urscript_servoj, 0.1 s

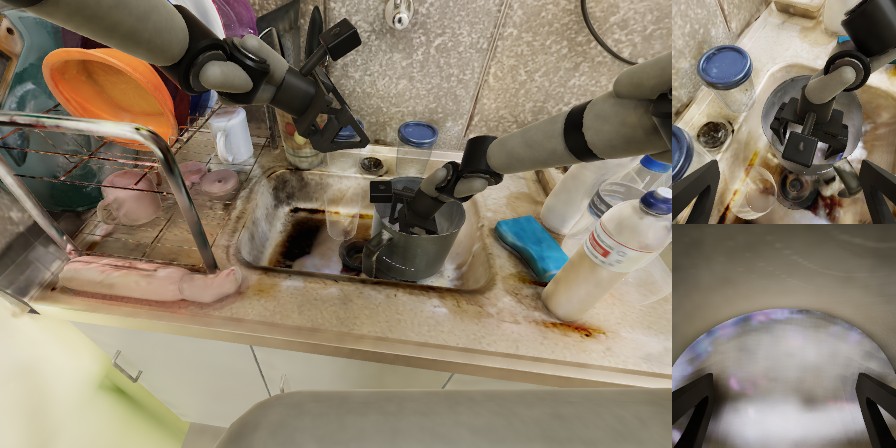R joints -80 16 -112 -55 60 1 -39, 534 -75 -53, 3 41 -91, 100 -7 0, 89. L joints -113 28 -125 -78 102 -17 -43, 532 28 203, 25 -78 -57, -96 -28 -4, 89. Torso joints 602. Base. Camera 65 60 462, 70 -2 -72, -1 -100 1
servoj([-1.3891, 0.2743, -1.9589, -0.9675, 1.0412, 0.0143, -0.6855]) # right
rq_move(2) # right
servoj([-1.9758, 0.4916, -2.1783, -1.3671, 1.7793, -0.2965, -0.7481]) # left
rq_move(3) # left
set_torso([0.602])
set_base([0.000, 0.000, 0.0000])

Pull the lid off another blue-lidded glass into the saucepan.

servoj([-1.5229, 0.2935, -2.0151, -1.0663, 1.1656, 0.0517, -0.6768]) # right
rq_move(0) # right
rq_move(1) # left
set_base([0.000, 0.000, -0.0001])
